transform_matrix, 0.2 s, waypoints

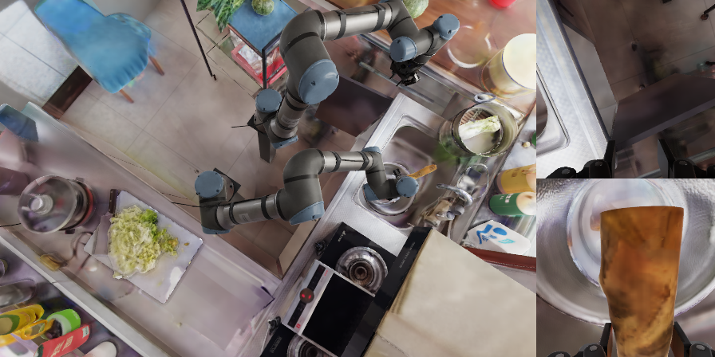R 724 311 689, 23 39 -89, -85 53 1, 52. L 410 610 887, 0 0 -100, -94 34 0, 40. Camera 281 -199 1888, -9 13 -99, 83 56 0
right matrix: -0.473 -0.849 0.235 0.724 -0.754 0.528 0.391 0.311 -0.455 0.008 -0.890 0.689; gripper: 0.052
left matrix: -0.342 -0.940 -0.005 0.410 -0.940 0.342 -0.004 0.610 0.006 0.003 -1.000 0.887; gripper: 0.040

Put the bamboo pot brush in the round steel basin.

right matrix: -0.475 -0.848 0.235 0.735 -0.755 0.530 0.387 0.316 -0.453 0.006 -0.892 0.666; gripper: 0.012
left matrix: -0.331 -0.943 -0.005 0.410 -0.943 0.331 -0.005 0.610 0.006 0.003 -1.000 0.887
